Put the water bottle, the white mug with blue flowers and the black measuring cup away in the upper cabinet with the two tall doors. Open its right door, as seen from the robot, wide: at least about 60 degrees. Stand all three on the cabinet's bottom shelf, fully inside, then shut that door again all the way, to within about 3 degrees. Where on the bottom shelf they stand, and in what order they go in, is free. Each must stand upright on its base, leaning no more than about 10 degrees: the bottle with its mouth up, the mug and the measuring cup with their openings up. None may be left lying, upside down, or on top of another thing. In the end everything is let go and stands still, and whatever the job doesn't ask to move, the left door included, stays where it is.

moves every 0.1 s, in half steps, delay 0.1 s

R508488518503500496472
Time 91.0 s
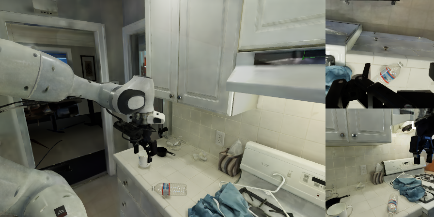C515 R479596403496600503429495570083e406509309

R515478536506502493472
R526462561509504488475
R533452578509504486484
R535448585510506484493
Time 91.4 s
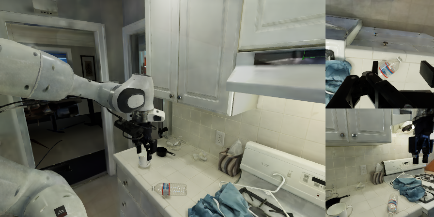C515 R481594407500600506429496570058e407509310

R538446590510506484500
R540446590510506484500
R544446591510508484500
R537458569507506487500
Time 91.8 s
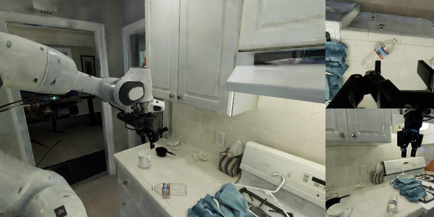C515 R485586418507599512430497571055e409507314

R539458569507506487500
R542456572507508485500
R546448581508508481500
R539458565507506485500
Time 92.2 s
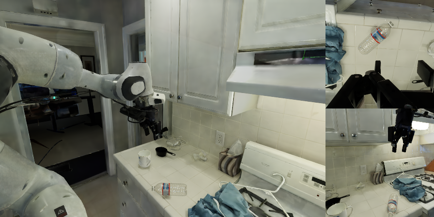C515 R489581428514598516431498572055e412506318

R541456570507506485500
R544454573507508485500
R548448582510508484500
R541458568507506487500
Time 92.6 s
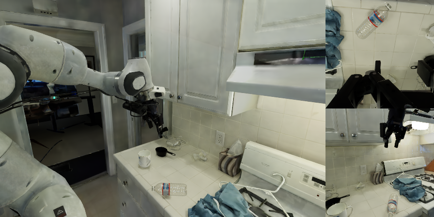C515 R493575438521596521432499573055e415505322

R542458570507506487500
R546454575509506488500
R548448584509506486500
R541456568509506488500
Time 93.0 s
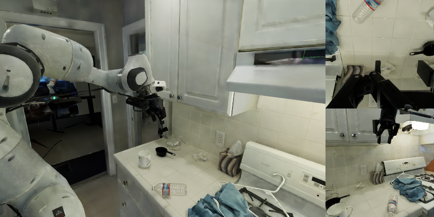C515 R497569447527593524433500574055e418504328

R542456572509506488500
R544454575509506488500
R548448584509506486500
R541456570508506489500
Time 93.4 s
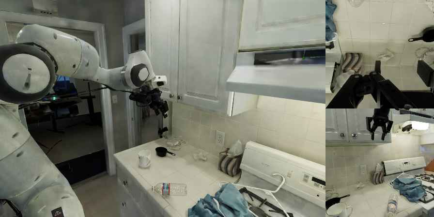C515 R501563456533590528434501575055e422503333

R542456574508506489500
R545452579511504488500
R549446588511504486500
R540456572510504490500
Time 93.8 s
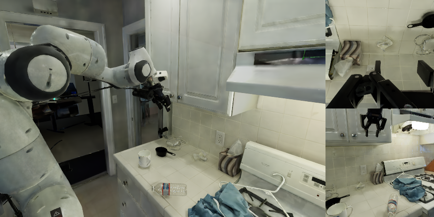C515 R505557466538587531435501576055e426503338

R542456574510504490500
R545452579510504490500
R547446586513506488500
R540456572510504490500
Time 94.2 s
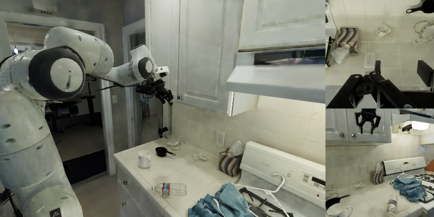C515 R510551475543583534436502577055e431503343

R540458572510504490500
R541458570510504490500
R539458567510504492500
R534460562510504492500
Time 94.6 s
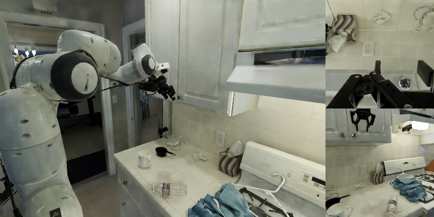C515 R514546484548580537437502578055e437505349

R530466553509502494500
R525472546507502495500
R520476539507502495500
R519478537507502497500
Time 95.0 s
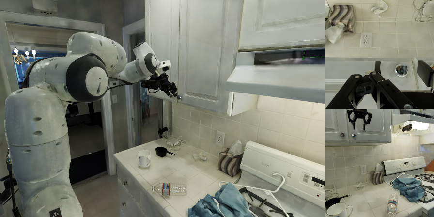C515 R517542489550577539437501578055e441506353

R515480534505502497500
R514480532505502497500
R514480530505502497500
R513482527
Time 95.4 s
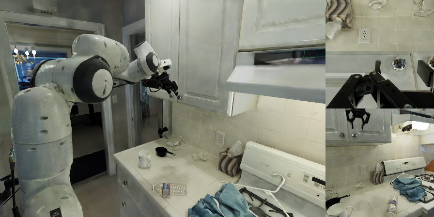C515 R519540493551576541437501578055e443507355

R512486521
R509490516
R508492512
R506492509
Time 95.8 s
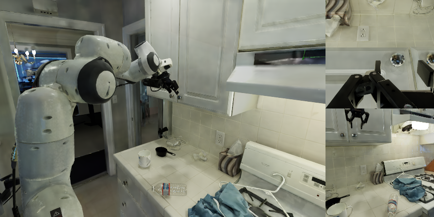C515 R519539495551575542437500578055e444508356

R505492507
R505492507
R505494507
R503496505
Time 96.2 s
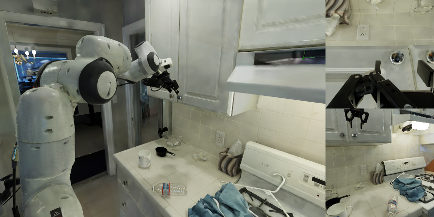C515 R520539495552575542438500578055e444508357

hold
hold
hold
hold
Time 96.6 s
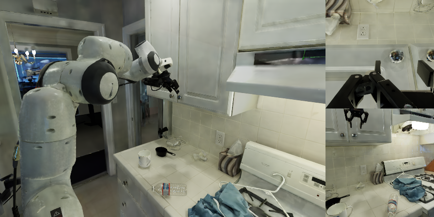C515 R520538496552575541438500579055e445508358

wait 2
R505510505500500498493
R510520510500500498493
R521538525
R528548534
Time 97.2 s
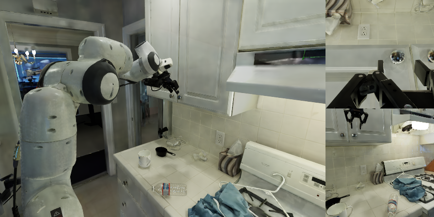C515 R521540496553575540439501579047e446509359

R525540536
R527534538
R525526536
R524520534
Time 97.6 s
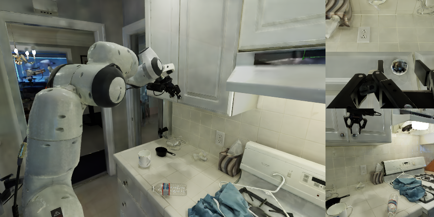C515 R524547500553575539439502579047e449511362

R519514528
R517510524
R516508522
R516506520
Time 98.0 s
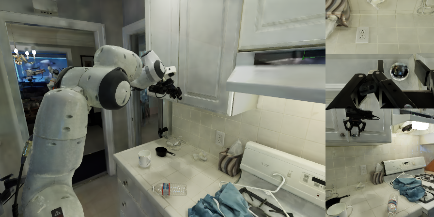C515 R526550503553575539439501579047e452513365

R516506520
R514504519
R514504519
R514502519
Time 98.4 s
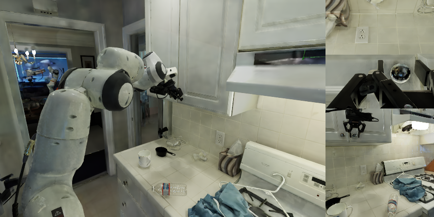C515 R528551504553575539439501579047e453514366

R513500515
R510498512
R508498510
R504496509
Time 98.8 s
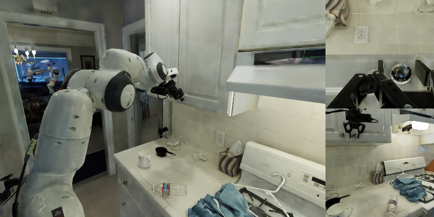C515 R529552505552575540439501579047e454515367

R504496509
R503498507
R503500505
hold
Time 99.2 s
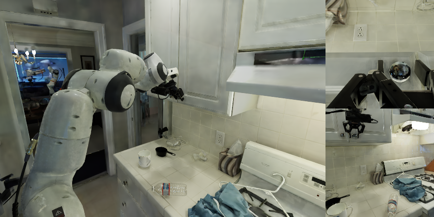C515 R530552506553574541438500579047e454515368

hold
hold
R500500498500500500460
R500500498500500500460
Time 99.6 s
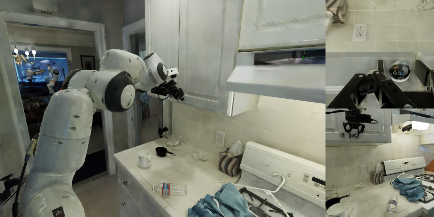C515 R529552507553574541438500579046e454515368

R502500498500500500460
R504500499500500500465
R496502501502498500470
R496502501502498500470
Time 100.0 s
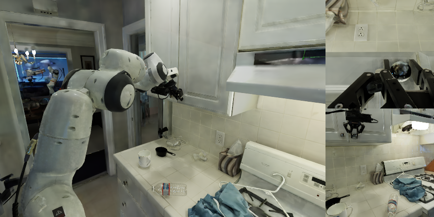C515 R530551506553574540439501579031e454515367

R496502501502498500470
R496502501
R496502501
R496502501
R496502501
R491502496
R486502491502494500490
R470502475502488500490
R455502462502482500490
R435502439500472502490
R419502420498466502490
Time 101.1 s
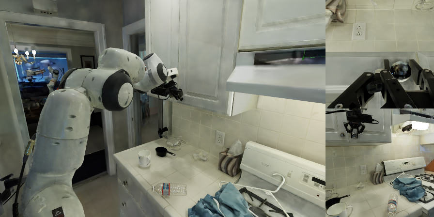C515 R528551505552573544436500576031e453513365

R421502418496468501490
R419502407496468499490
R421502402496468499490
R418502393496466497490
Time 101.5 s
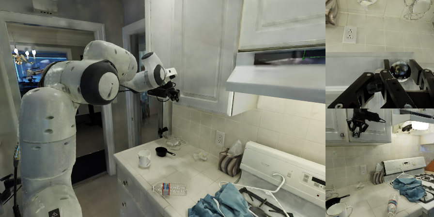C515 R520551497543574551425498566031e445508356

R435502411496474497490
R440502408497474495490
R441502402499472496490
R437502391498468498490
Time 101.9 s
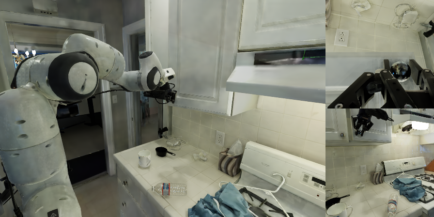C515 R513551488535574557416498554031e436504347

R448502405497474495490
R452502400497474495490
R455502394499472496490
R453502382498468498490
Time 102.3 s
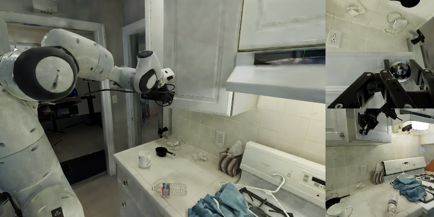C515 R507551478528574561409499543031e428503338

R460502398496474497490
R465502393496472497490
R469502387496470497490
R469502377498466500490
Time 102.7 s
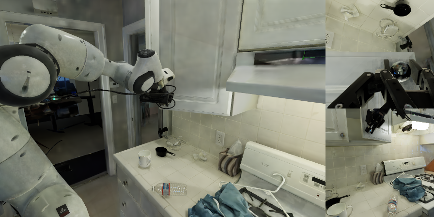C515 R503551467520574564405499530031e423503328

R475502395498472498490
R479502394498472498490
R484502390500470498490
R486502383500468498490
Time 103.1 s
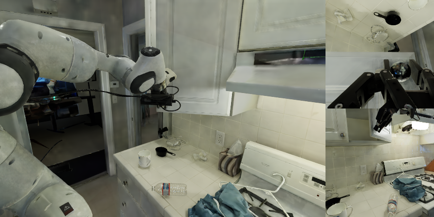C515 R500551454510575566401500516031e420504318

R490502402502474498490
R497502399502474498490
R501502398502472498490
R503502388502468500490
